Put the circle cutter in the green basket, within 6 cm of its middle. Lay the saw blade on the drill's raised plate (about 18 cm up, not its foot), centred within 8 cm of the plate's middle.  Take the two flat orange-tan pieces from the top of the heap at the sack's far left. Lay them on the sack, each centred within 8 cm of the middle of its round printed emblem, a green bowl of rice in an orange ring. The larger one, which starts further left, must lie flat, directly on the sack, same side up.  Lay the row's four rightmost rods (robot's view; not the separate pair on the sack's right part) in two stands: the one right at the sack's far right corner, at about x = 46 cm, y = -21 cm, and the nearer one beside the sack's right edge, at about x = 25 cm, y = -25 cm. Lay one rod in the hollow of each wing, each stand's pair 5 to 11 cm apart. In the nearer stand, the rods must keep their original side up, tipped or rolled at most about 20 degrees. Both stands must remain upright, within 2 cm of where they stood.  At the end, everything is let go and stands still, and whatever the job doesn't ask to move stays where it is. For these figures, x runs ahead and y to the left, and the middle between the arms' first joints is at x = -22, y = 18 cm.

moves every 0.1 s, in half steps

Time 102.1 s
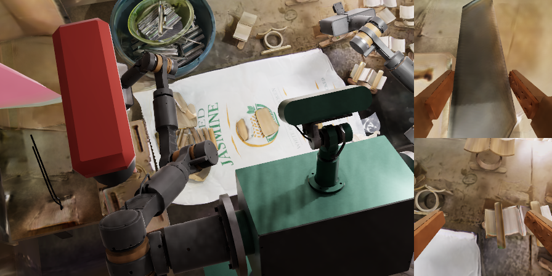C569 R603842485478578558594500535072e664812386 L417855412437576486482503598047e485802348

L570472449458522512490e521528472
L591466440452526513490e526530467
L602462436450526511490e529530464
L606462435454522510490e529528464
L599462439461520509490e526524467
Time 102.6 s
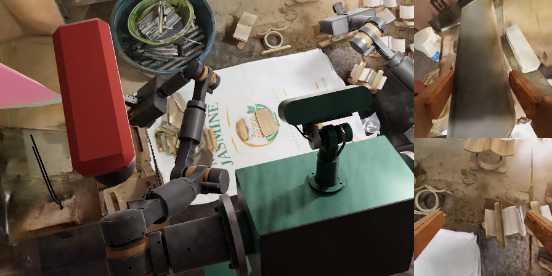C569 R603842485478578558594500535072e664812386 L442844395425559471500544590047e491809340

L580470449470516507490e523518473
L549484467483508502490e514510483
L519496488494502501490e506504493
hold
hold
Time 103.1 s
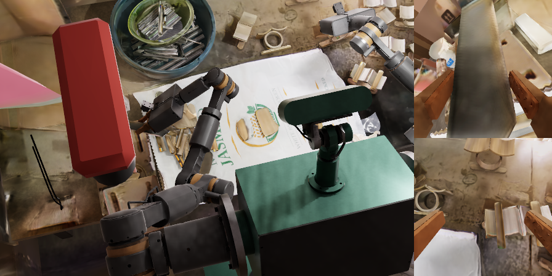C569 R603842485478578558594500535072e664812386 L450841389422553468503555584047e494811337

hold
hold
L500498498502502500490e501506494
L508494492505506503490e505516479
L520490484508510508490e511526462
L533486473514514510490e518536441
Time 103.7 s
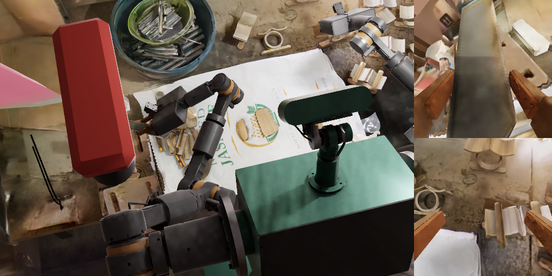C569 R603842485478578558594500535072e664812386 L453839388418552476506549587047e496815330

L545482459519518509490e523542423
L557480444521518507490e526544408
L564476429522518503490e533538397
L568474415522518495490e535532387
L567474403521514489490e538522386
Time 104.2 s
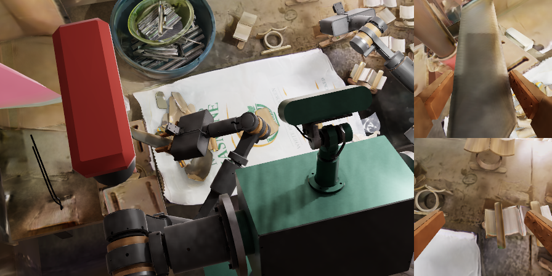C569 R603842485478578558594500535072e664812386 L469831371415553500519530593047e503824306

L558472397520510486490e538512386
L548474396517506481490e536502392
L534480401513502479490e532496403
L523486413509500481490e526492418
L516490434506500485490e521490439
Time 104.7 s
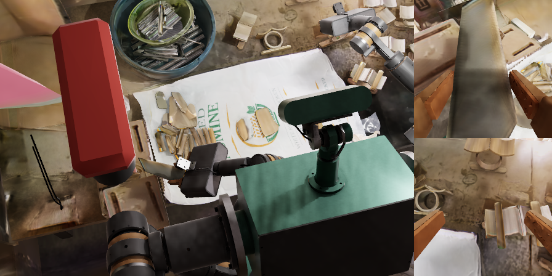C569 R603842485478578558594500535072e664812386 L478825347424564511525514596047e511825283

L507494461502500490490e513492464
L502498484e505496487
L501500496
hold
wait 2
L487500493501494496490e500500500
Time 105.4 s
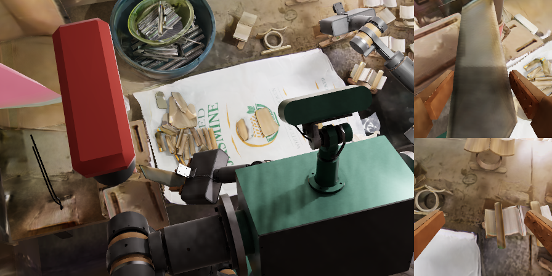C569 R603842485478578558594500535072e664812386 L479825343426566510525513596047e512824279

L458502478505482489490e500500500
L428504456509468481490e500500502
L414508438511458478490e500500502
L415512432513456479490e499500504
L431512436512462482490e499500504
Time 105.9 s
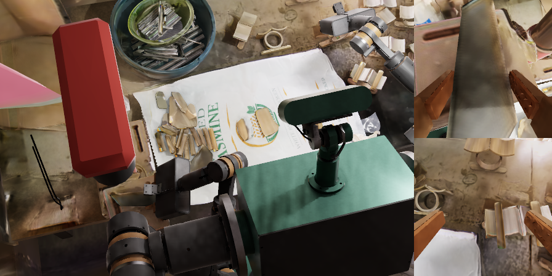C569 R603842485478578558594500535072e664812386 L460827330437578495495502600047e512824279

L457508455507474489490e500500502
L484502482503490495490e501500502
hold
hold
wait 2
L500512500
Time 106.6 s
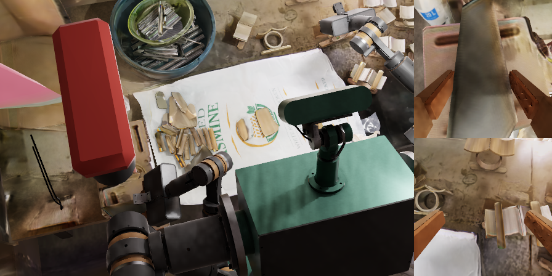C569 R603842485478578558594500535072e664812386 L456828326441580492487500599047e512824279

L500524500
L499524498
L499512498498500500516
L500504498500500500516
L500500500500500500510
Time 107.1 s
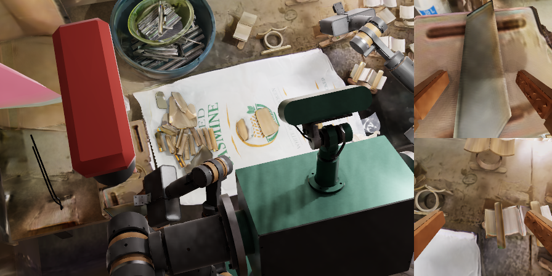C569 R603842485478578558594500535072e664812386 L456831326441580492486500599062e511824277

hold
hold
hold
L500472500
L500446500
L502440517502500500510e533478568
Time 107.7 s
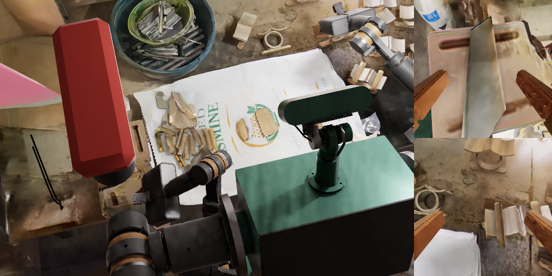C569 R603842485478578558594500535072e664812386 L456824326440580491487501599065e513823282

L503442530502498500510e538472575
L504468519
L501492506
hold
hold
L511498521498508500500e488506516
